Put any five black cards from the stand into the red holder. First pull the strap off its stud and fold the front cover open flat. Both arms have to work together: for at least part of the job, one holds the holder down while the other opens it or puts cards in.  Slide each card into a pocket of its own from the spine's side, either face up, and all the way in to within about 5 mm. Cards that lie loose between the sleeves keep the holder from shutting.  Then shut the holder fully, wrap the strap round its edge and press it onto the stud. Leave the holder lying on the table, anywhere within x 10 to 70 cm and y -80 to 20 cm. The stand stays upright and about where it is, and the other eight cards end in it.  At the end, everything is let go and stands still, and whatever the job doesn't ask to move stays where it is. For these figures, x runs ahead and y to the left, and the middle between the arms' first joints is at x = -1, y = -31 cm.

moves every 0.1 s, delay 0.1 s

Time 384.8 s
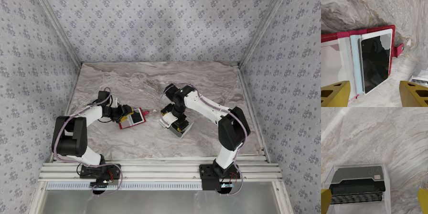C560 R518714347481597489430494571092 L459725365564573524568432527050

R518518490501497489500
R516516491500498490500
R515514493500498491500
R513512493499499492500
R513511492498499492500
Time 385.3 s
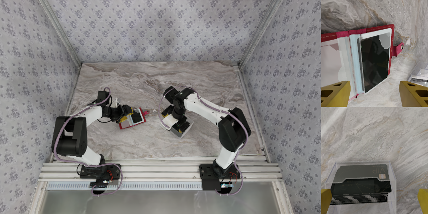C560 R520716347484598491429494570092 L459725365564573524568432527050

R513511492498499492500
R513511492498499492500
R512509492498499493500
R509506494498499495500
R506504495498500497500
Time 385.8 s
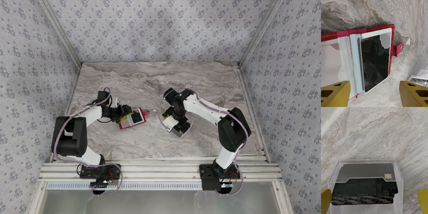C560 R522718346488599492428497570092 L459725365564573524568432527050

R505502496498500498500
R504502496
R502501497
R501501498
hold
